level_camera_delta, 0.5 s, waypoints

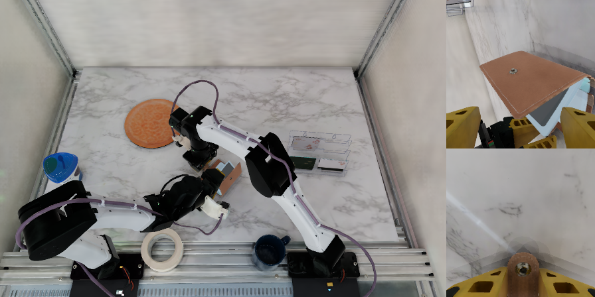R -58 932 483, 1 100 -2, 66 1 75, 21. L -6 867 388, 60 50 63, -34 87 -37, 60. Camera 944, 1 86 51, 100 -1 0

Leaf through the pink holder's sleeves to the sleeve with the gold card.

R501500502502500499493 L504496503501500498501
